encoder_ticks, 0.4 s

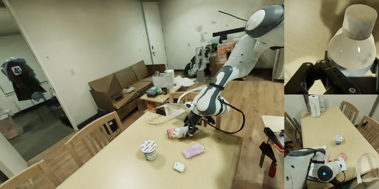R joints -71 68 31 -119 -18 186 -67, 518 -235 24, 44 24 -86, -47 88 0, 64. Camera 329 437 659, 52 -76 -40, -85 -47 -22
1245,2818,2404,698,1842,4162,1281,64

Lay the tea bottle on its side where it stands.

1245,2812,2402,693,1843,4155,1283,88
